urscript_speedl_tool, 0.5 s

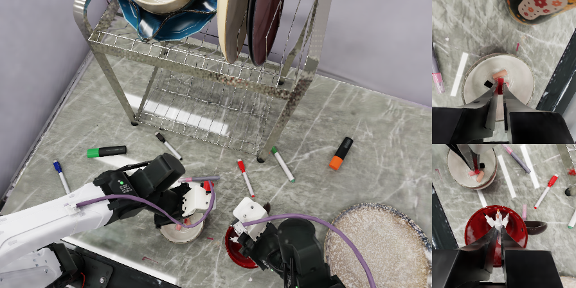R 69 651 21, -57 67 48, 64 1 76, 11. L -81 716 63, 57 80 -19, 4 -26 -96, 11. Camera 760, 0 94 34, 100 0 0

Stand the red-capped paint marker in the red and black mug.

speedl(in_tool([-0.023, 0.000, 0.007, 0.00, -0.01, 0.01]), a=5) # right
rq_move(255) # right
speedl(in_tool([0.001, -0.001, 0.000, 0.01, 0.00, 0.01]), a=5) # left
rq_move(255) # left
